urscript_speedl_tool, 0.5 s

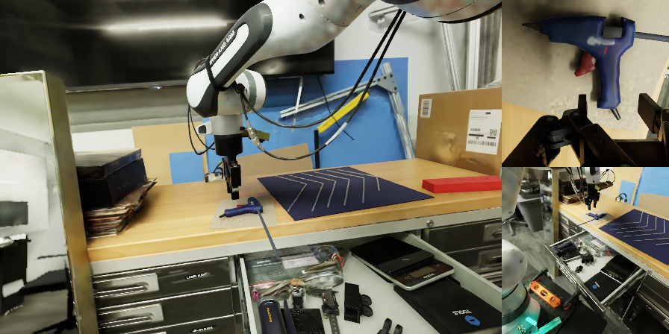R -67 226 656, 0 100 0, 27 0 -96, 51. Camera 298, -2 23 97, 100 7 0

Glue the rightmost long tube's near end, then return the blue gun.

speedl(in_tool([-0.005, 0.002, 0.085, 0.00, 0.00, 0.00]), a=5)
rq_move(101)
